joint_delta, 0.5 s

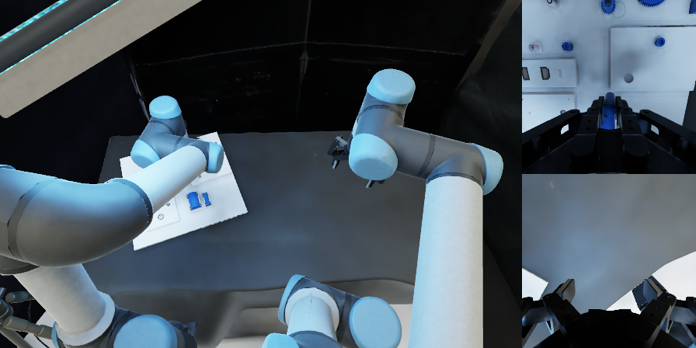R joints -205 -116 116 -90 -89 17, 335 -253 313, 1 1 -100, -66 -75 -1, 85. L joints -198 -75 113 -125 -91 -34, 523 214 97, -4 -1 -100, 27 -96 -1, 15. Camera -81 5 982, 54 -4 -84, -7 -100 0

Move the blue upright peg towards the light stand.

L605409601572467609485
